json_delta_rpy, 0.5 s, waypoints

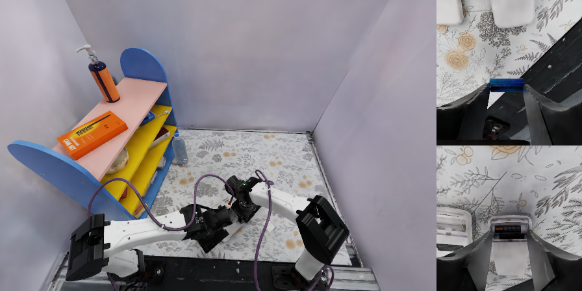R 215 -92 32, 11 -12 -99, -71 -71 1, 43. L 102 47 82, 14 -21 -97, -78 -62 2, 43. Camera -75 8 859, 64 1 -77, 4 -100 1

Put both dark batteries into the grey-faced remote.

{"right": {"position": {"x": -0.9, "y": -0.9, "z": -1.1}, "rotation": {"roll": -0.3, "pitch": 0.3, "yaw": -0.2}, "grip": 0.69}, "left": {"position": {"x": 0.5, "y": -1.0, "z": 0.1}, "rotation": {"roll": 0.0, "pitch": 0.2, "yaw": 0.1}, "grip": 0.43}}
